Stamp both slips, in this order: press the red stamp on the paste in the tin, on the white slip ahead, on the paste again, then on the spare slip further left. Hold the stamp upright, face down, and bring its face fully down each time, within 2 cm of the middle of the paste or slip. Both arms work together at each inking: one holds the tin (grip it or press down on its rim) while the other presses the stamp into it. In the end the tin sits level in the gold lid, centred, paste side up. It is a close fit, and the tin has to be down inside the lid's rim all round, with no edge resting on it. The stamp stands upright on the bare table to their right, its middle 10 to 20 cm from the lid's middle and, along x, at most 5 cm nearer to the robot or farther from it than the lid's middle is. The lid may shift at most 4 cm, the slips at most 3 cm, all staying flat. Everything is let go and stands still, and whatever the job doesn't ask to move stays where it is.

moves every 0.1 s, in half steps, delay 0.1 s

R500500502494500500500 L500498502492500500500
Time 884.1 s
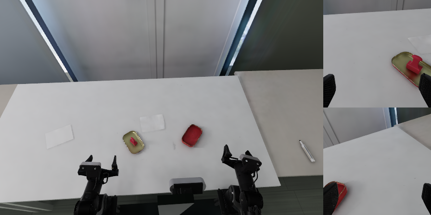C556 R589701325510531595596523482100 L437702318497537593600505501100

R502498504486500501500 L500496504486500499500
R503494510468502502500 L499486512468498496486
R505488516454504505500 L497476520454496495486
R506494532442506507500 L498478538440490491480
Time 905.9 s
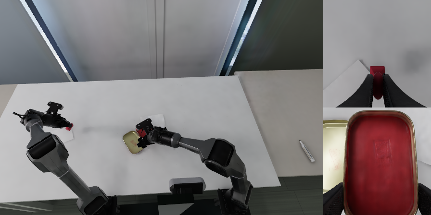C556 R487721350478590538584497555081 L372719369513591540596498473011

R496492500 L482474501
L490472499
L490472501
L490472501
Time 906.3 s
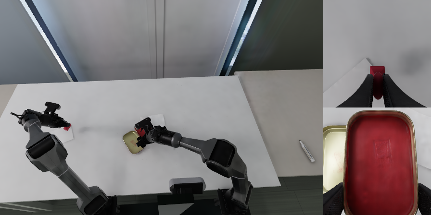C556 R486719350477589538583498556081 L370719370512591540597498475011

L490472501
L492476500
L494482500
L498486500
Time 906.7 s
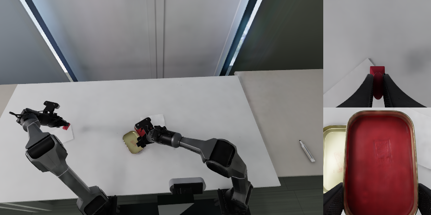C556 R486719350477589538583498556081 L369718370512591540597498476011

L498488500
L500494500
hold
hold
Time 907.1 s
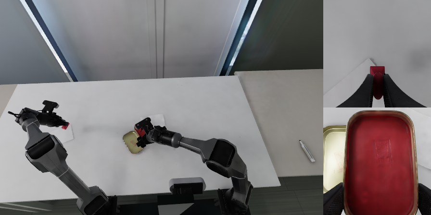C556 R486719350477589538583498556081 L368716370511591541597499476011

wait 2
R488502491498500500490 L492502494
R477502485496500502490 L483506487
R446508469490500503490 L465510474
R421514453484500505490 L452516465
R409524443480500505490 L444526459
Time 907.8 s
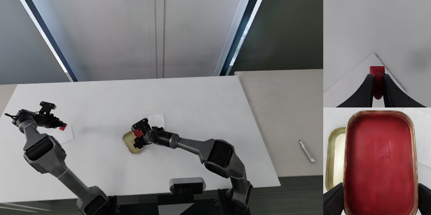C556 R478719346474590535582502557081 L363716366510591541597500477011

R407530441478500505490 L444534457
R448540465484502501490 L464552472
R489548487490502499490 L483564487
R512548503494502498490 L498560498
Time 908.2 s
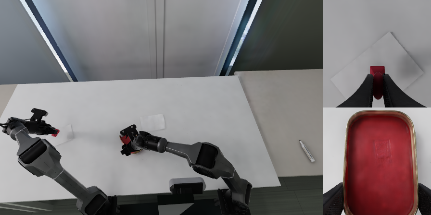C556 R467724338471592527581509558081 L355722359510591540597500476011

R515542511 L506556502
R511538513 L508548502
R505534510 L508542504
R503524512 L508532504
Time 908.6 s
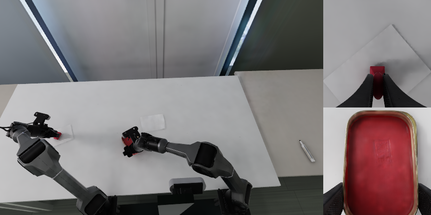C556 R469729339471592526581510557081 L356728359510591540597500476011

R505518516 L508524504
R505514520 L508522502
R505510522 L508522502
R503508524 L508522502
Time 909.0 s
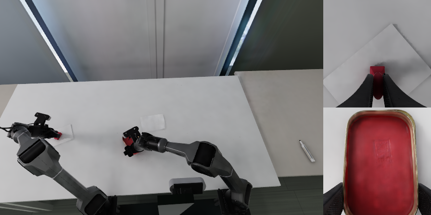C556 R469731341471592526582509557081 L356728359510591541597500475011

R501506524 L508522502
R499508520502502498490 L506520502
R501510516506502496490 L506520500
R501514512510502495490 L504518500
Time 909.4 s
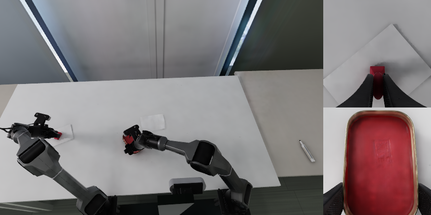C556 R469731343472592527581509558081 L356728359510590542597500476011

R501514510512502495490 L504518498
R500518506514502495490 L506516498
R500520500514502493490 L506516498
R500522500512502493490 L506516498
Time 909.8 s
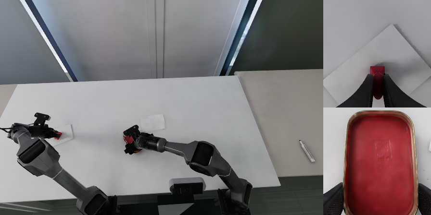C556 R469732344474590534582502558081 L356728360510590542597500476011

R502522500510502495490 L504516498
R504518502506502496490 L506516498
R504514502 L506516498
R504510502 L504516498
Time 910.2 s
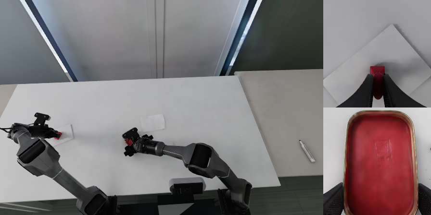C556 R469733344475589538582498558081 L356728360510590542597500476011

R504510502 L506516498
R502510502 L506516498
R502508500 L506516498
R502506500 L504516498
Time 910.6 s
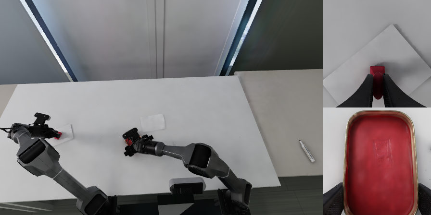C556 R469734344475589539582498557081 L356728360510590542597500476011

R502504500 L506516498
R502504500 L506516498
R502504500 L504516498
R502504500 L506516498
R502504498 L506516498
R502504498 L504514498
R502504500 L504514498
L506516498
L504516498
L504514498
L506516498
R502500498 L504504498
R502496498 L504494498
L506468498
L506442498
R502498500498500498519 L534420498
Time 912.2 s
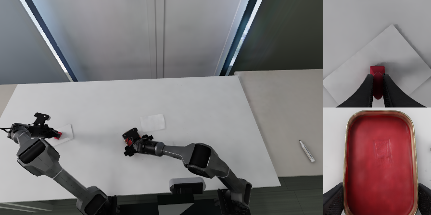C556 R469734344475589539582498557081 L356727359511590541597499477011

R502496500500500500519 L562402498
R500496500500500500513 L600412498
R494490500 L628436495
R496480498 L640458496
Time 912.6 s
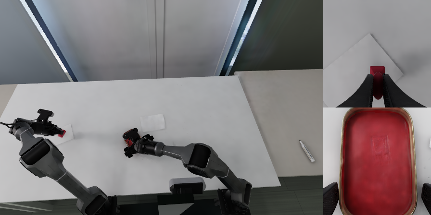C556 R470735344478590538582496557099 L371719358514591539597496475011

R498468498 L638466500504500504490
R502444492 L636464504506498504490
R505422490 L634462504508496504490
R513412477 L636462506508496504490
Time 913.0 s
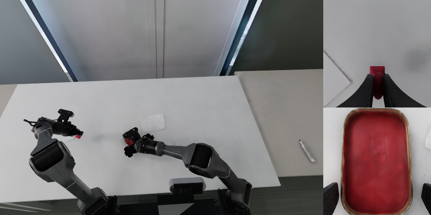C556 R471729343478590538582496557099 L396718357514592537596496474011

R522410463 L636464506508496504490
R552426459 L638466504508496504490
R582446459 L636468502508498504490
R613472480498504498500 L634468502508498504490
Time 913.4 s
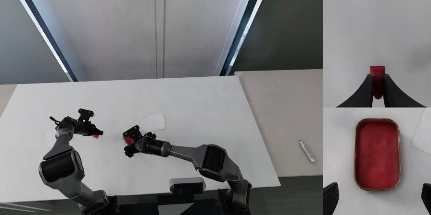C556 R478716337477589538582497558099 L421717356513592537597497474011

R628486503498506500500 L634468504508496504490
R633490520500508502500 L634468504508496502490
R637492526500508504500 L634468504508496502490
R635492524500506504500 L634468504508496502490
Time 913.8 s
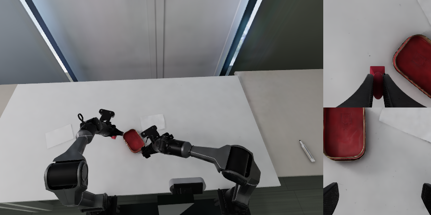C556 R500714338480590538584496554099 L445717355511593536597498474011

R635494522500506504500 L636468504510496501490
R635494520 L636466508510496501490
R635496520500504502500 L639464514512496501490
R635496520500504502500 L641466516510494499490
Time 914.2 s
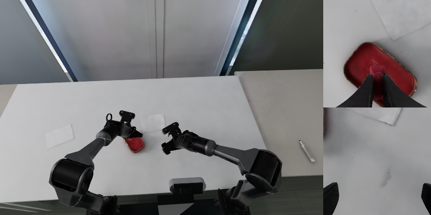C556 R524713341481591537586497551099 L469716354510593536596500474011

R633496520500504502500 L640468512510494499490
R621496517502504502500 L634476510508494498490
R609496514 L630484509508496498490
R580496511502502502500 L590516511506496498490
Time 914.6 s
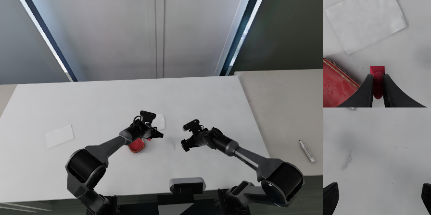C556 R546713343482591537588498548099 L493718354509592538597501474011

R554496509 L553544511506496498490
R526498505 L521544513508496498490
R514500501 L509534517508496496490
R506500498 L505516514508498496490
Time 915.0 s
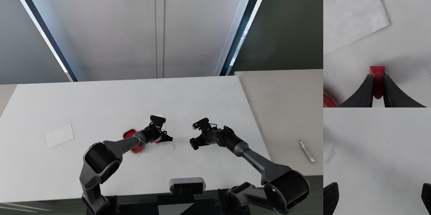C556 R552712345481591537587499548099 L498728353507592538597503476011

R504500498 L505506514508500496490
R504500498 L500506508
R504500498 L496504504
L494504502
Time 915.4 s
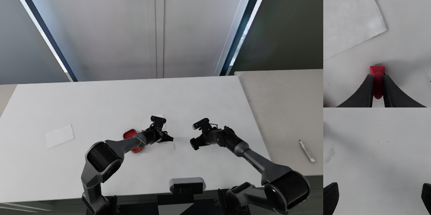C556 R552712344481591537588499548099 L500729355510591541597501475011

L494504500
L494504500
L494504500
L494504500
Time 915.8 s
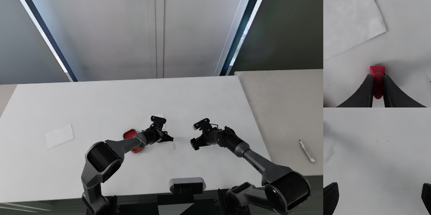C556 R552712344481591537588499548099 L500729355510590542597501476011

L494504500
L494504500
L494504500
L494502500
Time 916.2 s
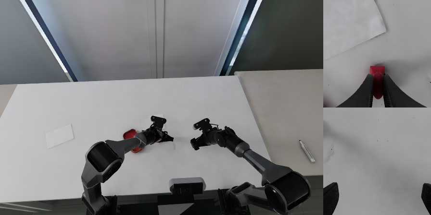C556 R552712344481591537588499548099 L500729355510590542597501476011

L494502500
L496502500
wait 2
L498502500500500502531
L498502500500500502531
L498498502500500500523
L508476508504500494505
L513472513506502492500
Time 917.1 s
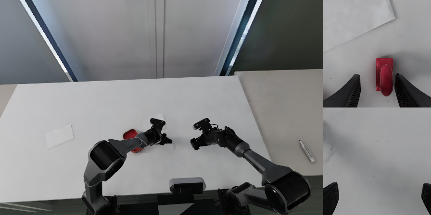C556 R552712344481591537588499548099 L497733353505592538597505476041

L513474511506500492500
L511478511506500494500
L510472505504500494500
L506466498
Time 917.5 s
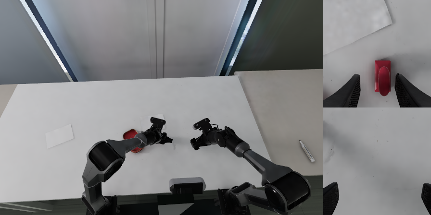C556 R552712344481591537588499548099 L498730354507591540597503476042

L501442486
L493422476
L456422467
L424432462
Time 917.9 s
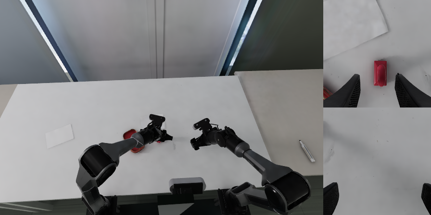C556 R552712344481591537588499548099 L497718353509590542597501476042

L388456460496502504500
L364476458494502506500
L356486458494504506500
L356486458496504504500
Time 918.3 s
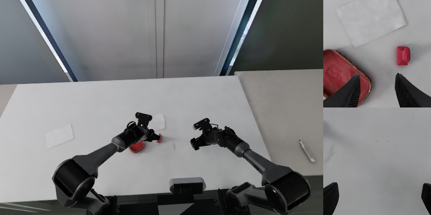C556 R552712344481591537588499548099 L478709348509590542597502475042

L358484460496504502500
L360484460494504502500
L374486461494506502500
L388488462494506500500
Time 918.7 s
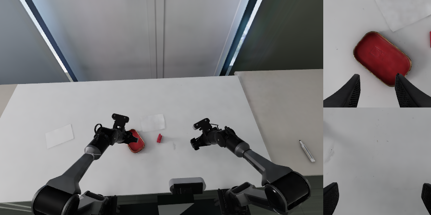C556 R552712344481591537588499548099 L453704343509590542597502475042

L422496468494506500500
L449500473494506500500
L477506481494504498500
L493510486494502498500
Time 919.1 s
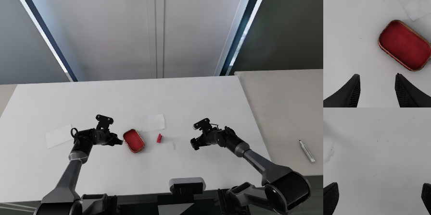C556 R552712344481591537588499548099 L442702340510590542596502472042

L501510490
L505510490
L505510490
L505510490
L502510492
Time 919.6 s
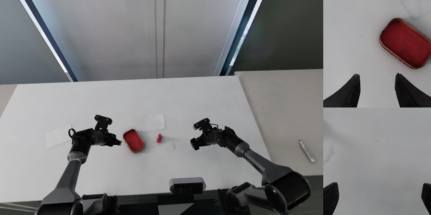C556 R552712344481591537588499548099 L442702339510591541596502472042

L502508494
L500504496
hold
hold
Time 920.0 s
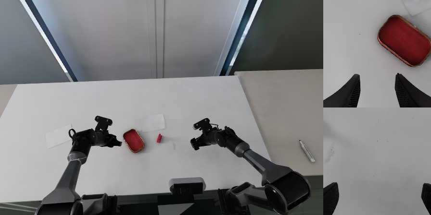C556 R552712344481591537588499548099 L442703339511591540596501472042

hold
hold
hold
hold
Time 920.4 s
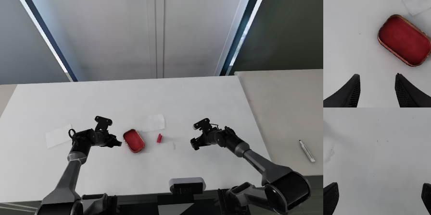C556 R552712344481591537588499548099 L442703338511591540596500472042

hold
hold
hold
hold
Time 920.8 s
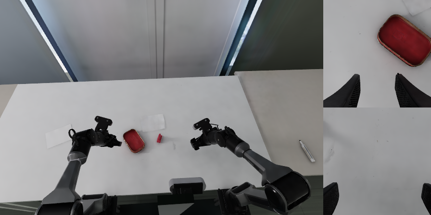C556 R552712344481591537588499548099 L442703338511591540596500472042

hold
hold
hold
hold
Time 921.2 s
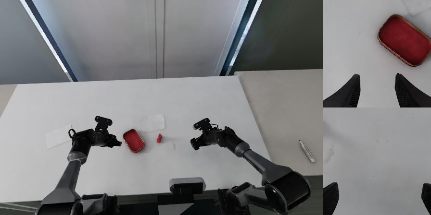C556 R552712344481591537588499548099 L442703338511591540596500472042

done
